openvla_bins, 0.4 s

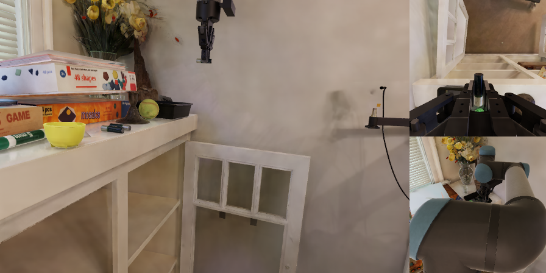R 3 -255 826, -6 98 17, -24 15 -96, 13. Camera 103, 6 -98 -18

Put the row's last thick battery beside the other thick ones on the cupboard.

79 170 88 128 128 128 0
